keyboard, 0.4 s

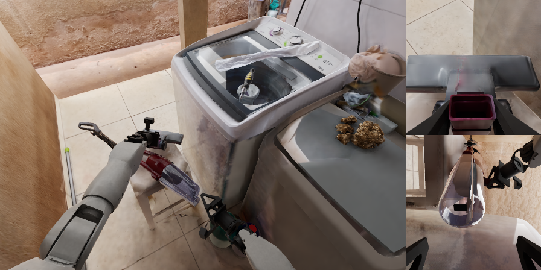R 14 805 312, -66 20 72, -16 -98 13, 90. L -249 817 667, 17 66 73, 98 -2 -20, 40. Base. Head 20 50. Camera 531, 0 77 64, 100 0 0

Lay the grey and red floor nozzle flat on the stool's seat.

L> a7 f20 w4 q1 x40
